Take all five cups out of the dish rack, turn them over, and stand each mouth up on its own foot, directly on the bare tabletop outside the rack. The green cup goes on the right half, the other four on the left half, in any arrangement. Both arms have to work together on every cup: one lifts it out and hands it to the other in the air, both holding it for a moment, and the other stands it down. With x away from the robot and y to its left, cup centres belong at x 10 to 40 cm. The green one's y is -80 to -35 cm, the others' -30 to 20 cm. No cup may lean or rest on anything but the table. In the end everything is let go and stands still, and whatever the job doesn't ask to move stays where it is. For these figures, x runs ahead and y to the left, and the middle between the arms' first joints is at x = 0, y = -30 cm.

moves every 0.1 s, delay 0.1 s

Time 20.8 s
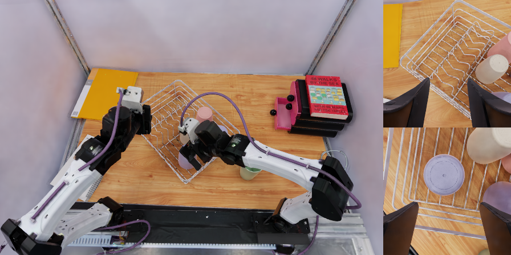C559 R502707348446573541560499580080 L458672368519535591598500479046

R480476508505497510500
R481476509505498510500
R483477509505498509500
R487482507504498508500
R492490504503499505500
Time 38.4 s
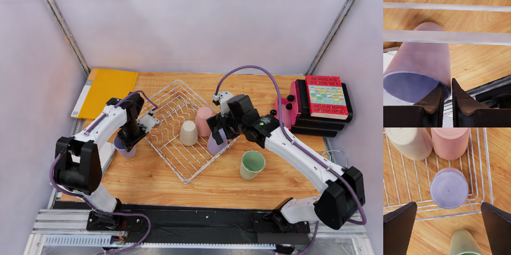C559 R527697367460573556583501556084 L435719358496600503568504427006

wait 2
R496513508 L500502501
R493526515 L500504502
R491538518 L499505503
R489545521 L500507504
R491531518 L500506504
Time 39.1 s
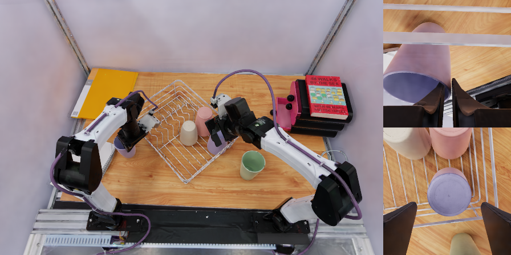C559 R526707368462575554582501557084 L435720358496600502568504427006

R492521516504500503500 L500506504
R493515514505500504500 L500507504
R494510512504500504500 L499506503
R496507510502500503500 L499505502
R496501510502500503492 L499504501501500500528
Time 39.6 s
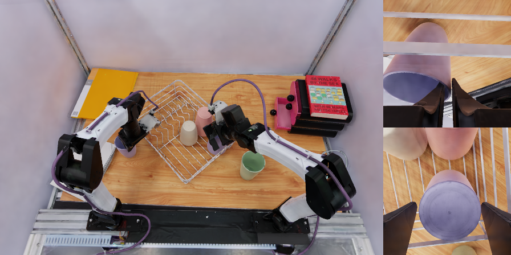C559 R525714369461574555582501557084 L436721360496600502568504427006

R496500509502500502492 L499503500501500500528
R497501507501500502494 L499503499500500500525
R498502506 L499503498
R499502506 L498503497
R499501504 L498503497
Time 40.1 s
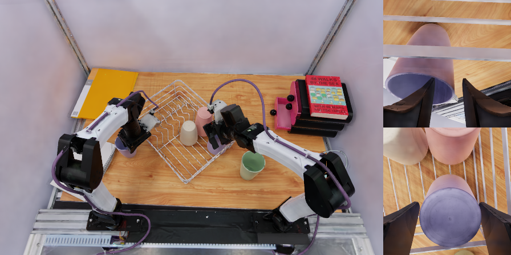C559 R524714371460573556582501558077 L436721360497600503568505427033

R500500503 L499501498
R501499502500501500460
R500498501500501500460
R500499500500501500460
R500499500500501500460
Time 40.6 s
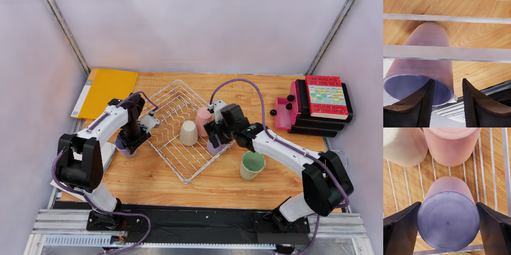C559 R524715371460573556582501557070 L435722359496600502568504427033

R500499500500500500460
R500485500 L500486500505501499500
R500471500 L501473501510501498500
R500452500498501503490 L504455501516501495500
R500437500496501507490 L507441502521501492500
R501439498493501514490 L514438501521502488500
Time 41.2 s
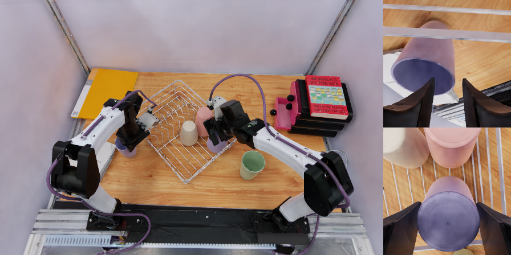C559 R523704374458572555582504557070 L436711360500598518569513429033

R502448493489502519490 L520440502520502486500
R502459488485501522490 L529451503517503482500
R498462486484500524490 L535459503515504480500
R493458489485499526490 L544464504514504477512
R489455492485499527490 L550462507515504476512
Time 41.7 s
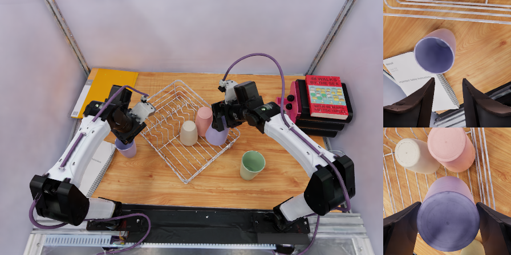C559 R526693375446569548581528551070 L442697360515592535569515430036

R487456495485499528490 L555459511518504474509
R485458499484499528490 L557456514519504473500
R484465502483498527490 L556454514520503473500
R483469504483498526490 L555455514519503473500
R485474501487497521490 L543464512515502479500
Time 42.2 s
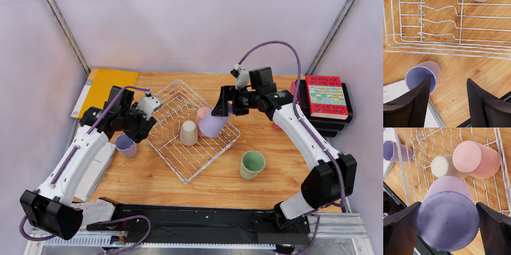C559 R523680379428557539569561539070 L460684362540576551570511429044

R485475503488497521490 L543468511514502478500
R484472508489498523490 L544469511514503478500
R486473508493498520490 L538474509512503481500
R486475512492499521490 L542470510515503479500
R486476512492499523490 L544469510517503477500
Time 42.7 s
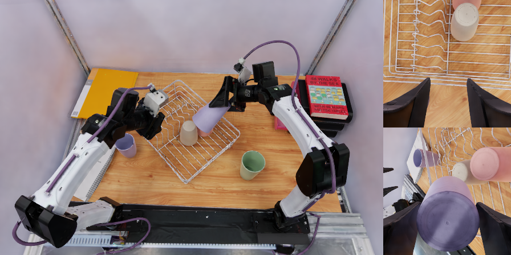C559 R520678382419549533558576529070 L470680364552563558570507429044

R484477516490499526490 L550471510519504475500
R485481517489499526490 L549469511519504474500
R488486510491498521490 L539468512517502478500
R489489507490497521490 L534468512518502478500
R490489507491497520490 L530469510518502478500
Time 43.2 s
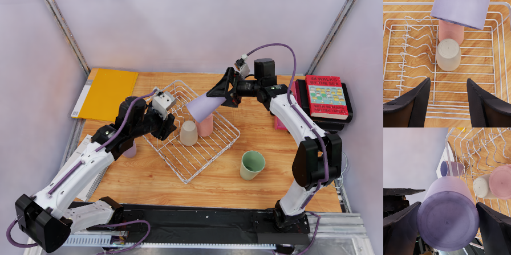C559 R516674389410530531536592516070 L484679366566542563568502427044

R491488507492498519490 L527473508517502479500
R492490508491498519490 L524471508517502479500
R493490506492498518490 L522468507517502479500
R494489505492498517490 L520468506517502480500
R496490503494498514490 L517468503515502482500
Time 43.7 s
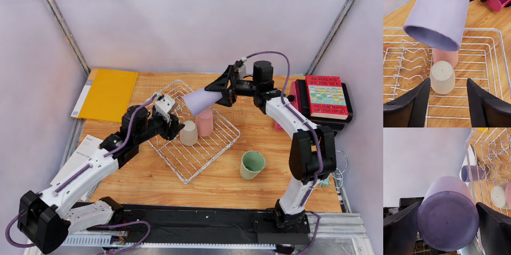C559 R513674394406517530519598506070 L489680368571526566568500427044

R496489503494498514490 L515467502515502483500
R496489503494498515490 L512469501514502484500
R496491504493499516490 L510472500513502484500
R498494501494499512490 L509474499511502487500
R499493499497499508490 L508474499509502489500
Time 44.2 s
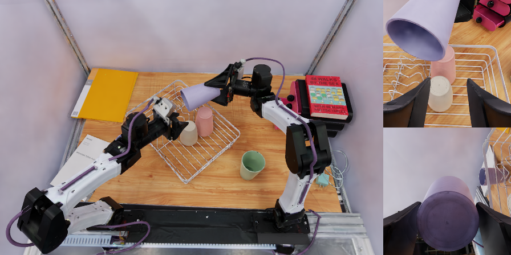C559 R512673397405504530503600497070 L492678369573510568568499427044

R500491496499498505490 L507475498508503492500
R500491496501498503490 L506479498506502493500
R500495496 L506482497505503494500
R500497496 L506484497505503495500
R500498497 L505486497504502496500
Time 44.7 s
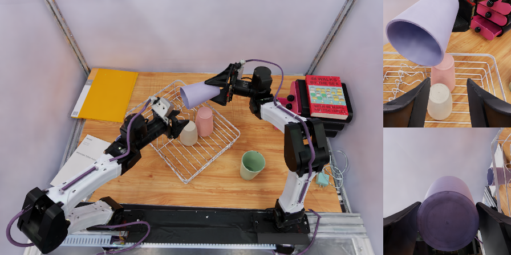C559 R512671397404501529500600497070 L493675370574505568568499426044

R500500498 L504490497503502497500
L502494498
L501496499
hold
hold
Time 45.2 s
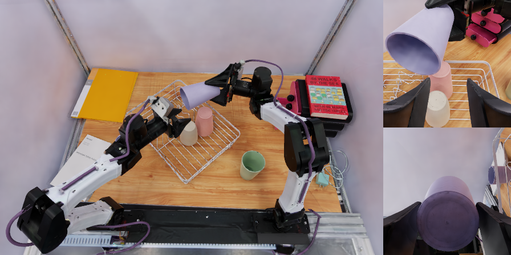C559 R512671396404501528500600497070 L494672369575501566566499425044

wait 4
R489499492500497500490 L500504502500504500500
R477499484500494500490 L501507503501508499500
R468499477500491500490 L501507503501507499500
R460499471500489500490 L501508503500505499500
R466499475500491500490 L502506501499503500500
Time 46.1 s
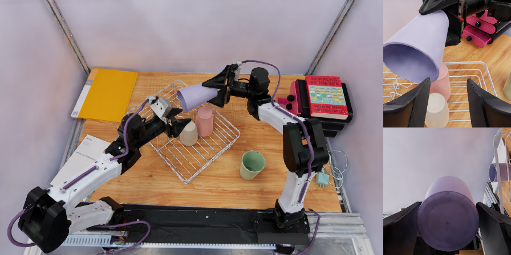C559 R506671392403501523500600497070 L495672369579500562562499421044

R477499482500493500490 L501504502
R489498491500497500490 L499505503499501500460
R495499496 L499504504499500500460
R495499497 L499504504499500500467
R495499499 L502504501500501501492
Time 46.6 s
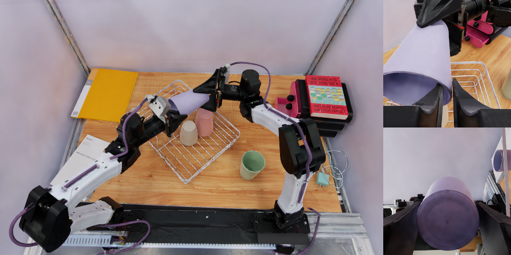C559 R501671387401500516500600497070 L494672369579499561561497421008

R495499499 L501505501501500502492
R495500499 L501504500501500502492
R494500498 L500504500
R495499498 L500504500
R495500498 L500504500
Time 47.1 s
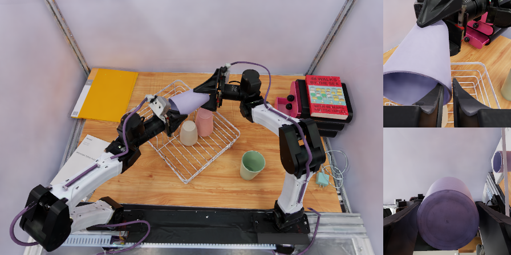C559 R501671388401500517500600498070 L494672370579498561561497421008

R495500498 L500504500
R496499498499500500516 L500503500
R496499498499500500516 L501503499
R497499497499499500515 L501503499
R502499499 L500498499499500499494
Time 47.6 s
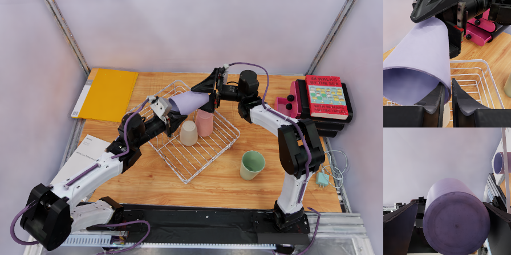C559 R498672386401501517500600495085 L494674370579500561561501421006

R508497503 L500496499498500498494
R509497503 L500495499498500497494
R507497502 L500495499498500497494
R516497509502503500500 L488496492498499498494
R526498517503506500500 L475496485497499499494
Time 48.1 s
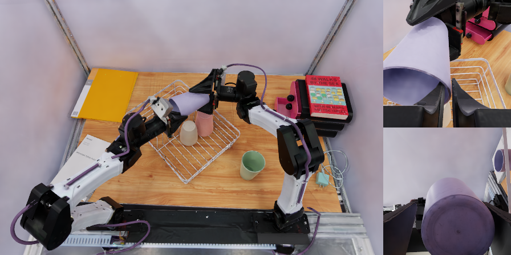C559 R499672387401501517500600495085 L494674369580501560560500420006

R529499519507505497500 L463497478494497503494
R525501515511503495500 L457498475491496507494
R515502508512499493500 L462501478489495508494
R506500502516495491500 L464505478485495512494
R502499499520493490500 L463505478483494514494
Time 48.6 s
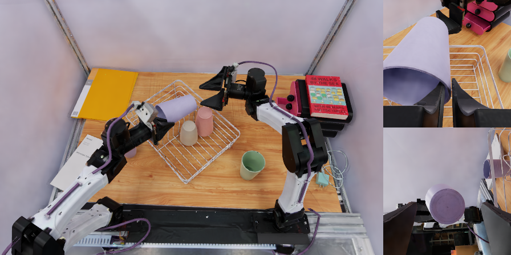C559 R507674392403506522507600503085 L480673359576513563564494424006

R502499499517493491500 L470502483487495512494
R503503498516493491500 L467503480487495513494
R503506498516493490500 L465505477487495513494
R503506499515493491500 L466504479488495513494
R503508499516493490500 L463501476488495513494
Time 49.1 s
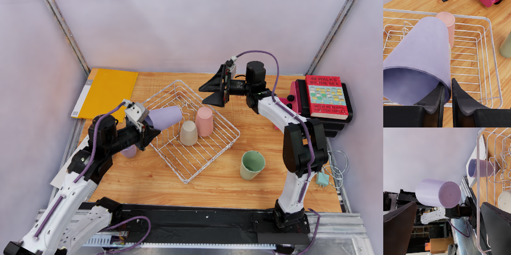C559 R508675392402512517516597519085 L469674353569532565571491430006

R503510499516492490500 L462501472487496513494
R503512499514493490500 L465501475488497512494
R503514499514492490500 L464504472487497513494
R503518500514492489500 L465508470485498513494
R502518500512493490500 L468507471487498512494
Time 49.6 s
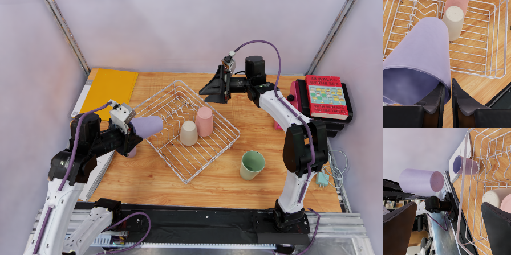C559 R509675391403521513524588540085 L453673344556553564579492439006

R502521502512493490500 L467509471486498512494
R502525502512493489500 L468514470485499512494
R501524503511494489500 L470514472486500511494
R501525503512493488500 L469516471485500512494
R501524503514493487500 L470518469484500513494
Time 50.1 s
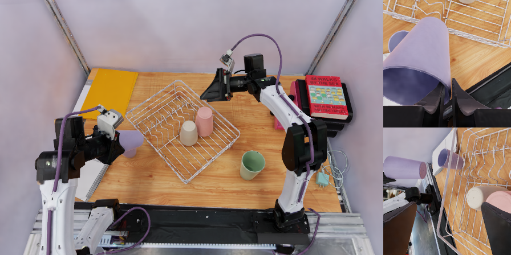C559 R511678390405528511530579553085 L441678336543569558584493446006

R501522504512494489500 L477513475487501510494
R501524502513493488500 L479516477486500512494
R500525501514492487500 L478518479484498514494
R499526501516491485500 L479521482482495517494
R498526501518490484500 L480523486480493519494
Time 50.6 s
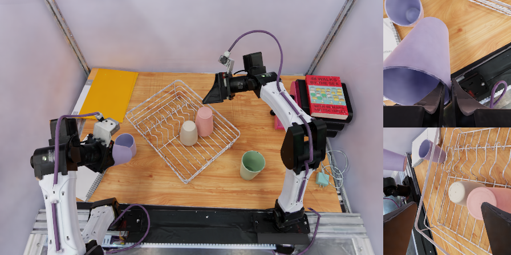C559 R513683391409540512536562570085 L433684328530584544586496450006

R498527500518489484500 L486525490478492519494
R498527500518489484500 L487527492477488520494
R499527501519489484500 L487528493477485521494
R499526501519490483500 L486526494478484521494
R499523501520490484500 L486527494480484522494
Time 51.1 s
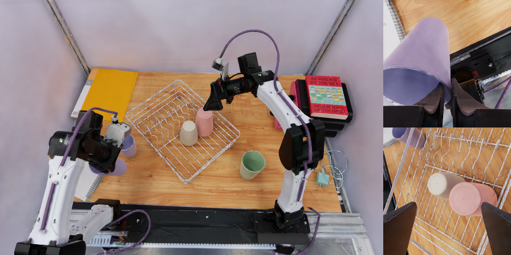C559 R514689391415551513537540584085 L433692327512597523588500453006

R500521500519490484500 L486528494480484522494
R501518498517490485500 L488533493485487518494
R501514497514492487500 L488532495491490513494
R500509496512493490500 L489529497497493509494
R500506494510494492500 L491523500500496507494
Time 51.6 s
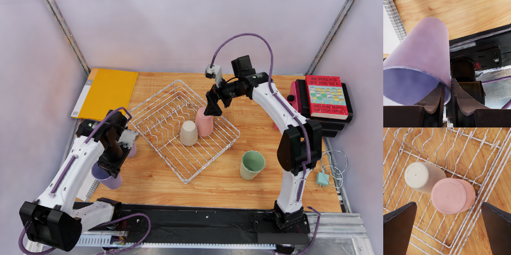C559 R515695392422561517534518592085 L431705325495600503593505463006

R499503494508494494500 L493517502501497505494
R498502495507495495500 L494514502501498505494
R497501496506495496500 L494512501501498504494
R496502495505495496500 L494511499500499504494
R496502495505496496500 L493510498500499504494
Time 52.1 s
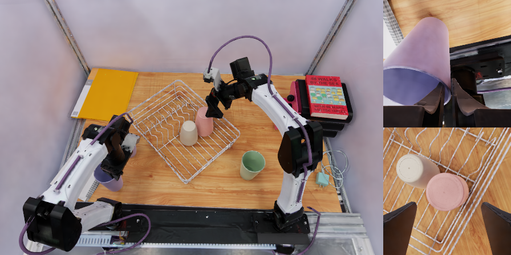C559 R516696392425564519532510594085 L431711325494600503593507465006

R496501495505496496500 L493509498500499504494
R496501494505496496500 L493509498499499504494
R495500495505496497500 L493507498500499504494
R495500495504496498500 L493504498500499504494
R495500496503497499500 L493502497499499504494
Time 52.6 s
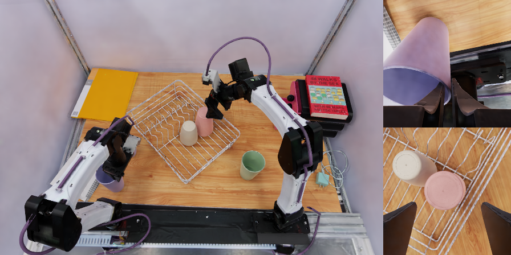C559 R516697392427566520531505595085 L431714326494600504593507465006

R495499496502497499500 L493500497499499504494
R495499496502497500500 L493500496499499504494
R495498497502497500500 L493500496499499504494
R497498498 L494500496499499503494
R498498499 L496500497
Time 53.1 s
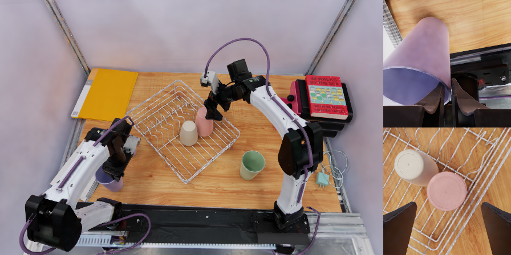C559 R515697391427566519528504596085 L430714326491600504593510465006

L498499498
L499499498
L500500498
L500500498
hold
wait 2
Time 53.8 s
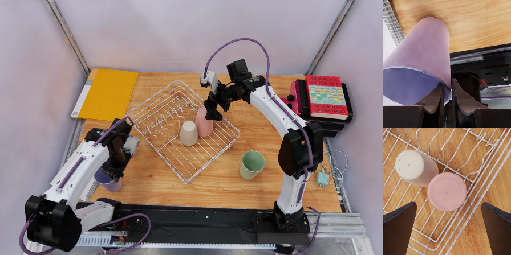C559 R515697391427566519528503596085 L430714325490599504593510465006

hold
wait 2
R492511502 L500502501
R484523505 L500503501
R480537506 L500505502
R481548507 L500507504
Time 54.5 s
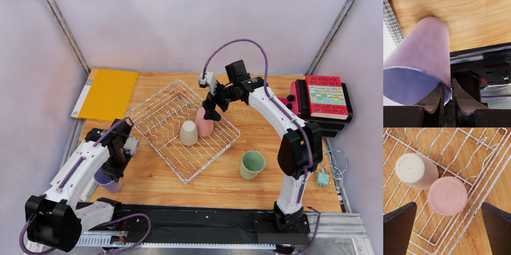C559 R512698391426564519526501597085 L429715325490599503593510465006

R489551509498503499500 L500507506
R496552510497504498500 L500508508
R500541510497504498500 L501506508
R500529509497503498500 L501505508
R500521508498503498492 L501504507501501500528
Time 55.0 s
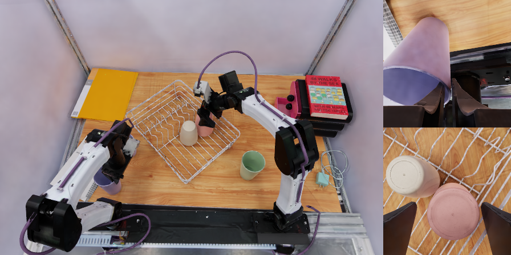C559 R509708391426564519526501597085 L429716324490599502593510466006

R501520506497502498492 L501504507501501500528
R502521504496502497494 L501504507501501500525
R502522503495502497500 L501503507
R502520502495502497500 L501503505
R502513502497502498500 L500502504
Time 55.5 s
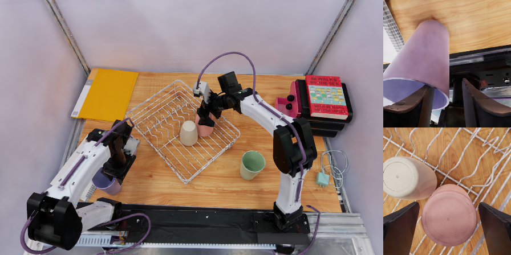C559 R509713392427565519527503596078 L429717325490599502593510466033

R502503501 L500501502
R501497501501501500460
R501497501501500501460
R500497500501500501460
R500497500501500501460
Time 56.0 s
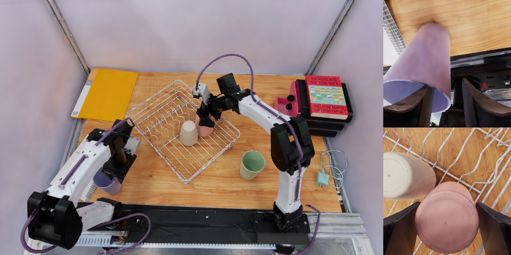C559 R509714392428566519528503596070 L429717326490599503593510465033

R500497500501500501460
R501483500 L500494500504500499500
R501468500 L501489500508501498500
R502454500 L501483500512501496500
R503440502 L502479500514501496500
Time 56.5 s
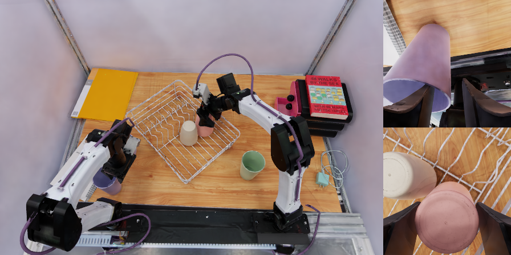C559 R509712392428567518528505596070 L429715326491599509593511465033

R503434502 L502479500514501496500
R506435498499500502490 L504477500514502496500
R508439495496501502490 L504475501514502495500
R509446494494501503490 L505473502514502495500
R509460493487504507490 L508469504517503493500
